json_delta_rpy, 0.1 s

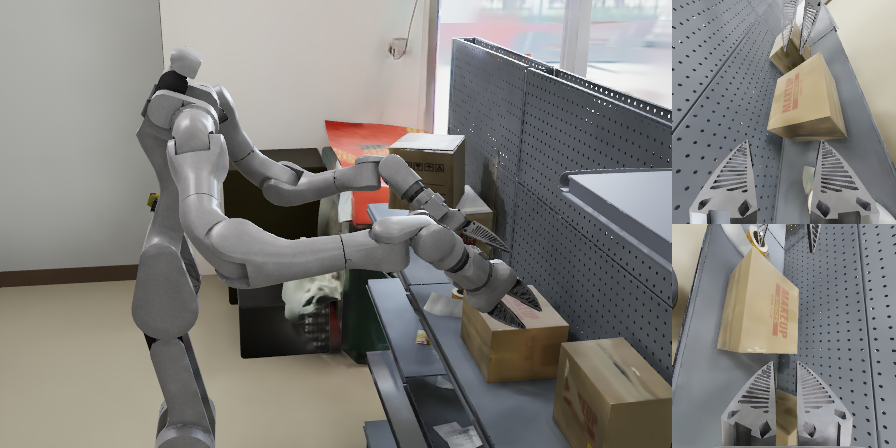R 527 -416 176, 72 25 -65, 66 5 75, 38. L 540 -126 154, 57 -59 -57, -76 -11 -64, 118. Base. Camera -42 -1731 875, 13 93 -34, 99 -13 0

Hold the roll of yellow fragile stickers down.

{"right": {"position": {"x": -1.5, "y": 7.5, "z": 9.1}, "rotation": {"roll": 4.5, "pitch": 1.1, "yaw": -1.1}, "grip": 0.33}, "left": {"position": {"x": -3.9, "y": 6.3, "z": -4.6}, "rotation": {"roll": -2.0, "pitch": 1.9, "yaw": 3.0}, "grip": 1.00}}
